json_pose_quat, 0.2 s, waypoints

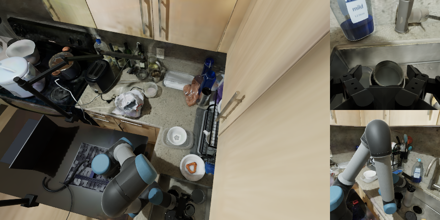R 157 -571 76, 26 -75 -60, -94 -33 0, 80. Camera 144 -368 1198, 35 28 -89, 64 -77 1
{"arm": {"position": [0.157, -0.571, 0.076], "rotation": [0.259, 0.731, -0.516, 0.364], "gripper": 0.080}}

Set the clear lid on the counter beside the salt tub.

{"arm": {"position": [0.157, -0.570, 0.075], "rotation": [0.255, 0.732, -0.518, 0.362]}}
